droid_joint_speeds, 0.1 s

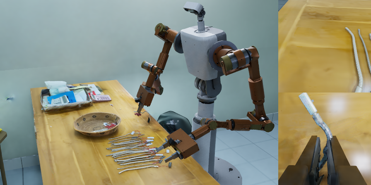R joints 135 -106 -113 -105 -8 120 42, 335 -87 90, 36 -2 -93, -5 -100 0, 4. L joints 95 107 -91 -117 21 31 -18, 415 463 103, 93 2 -38, 3 -100 3, 84. Camera 951 1616 874, -32 -88 -34, -94 34 0

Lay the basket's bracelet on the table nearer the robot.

[0.11, 0.26, -0.10, 0.34, 0.32, -0.37, 0.21, 1.00, 0.00, 0.00, 0.00, 0.00, 0.00, 0.00, 0.00, 0.01]
